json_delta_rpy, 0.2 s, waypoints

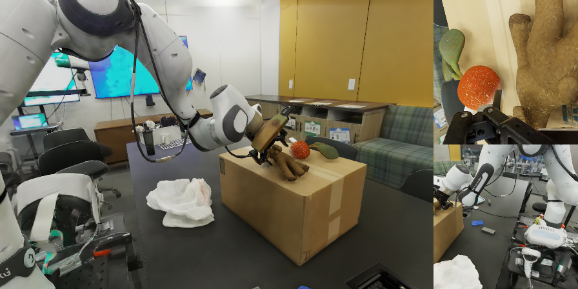R 762 170 313, 67 2 -74, -74 5 -67, 84. Camera 279 -438 607, 35 89 -30, 92 -38 -7

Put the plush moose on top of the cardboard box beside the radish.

{"arm": {"position": {"x": -13.6, "y": 0.3, "z": 14.3}, "rotation": {"roll": -0.3, "pitch": 0.1, "yaw": 0.0}, "grip": 1.00}}
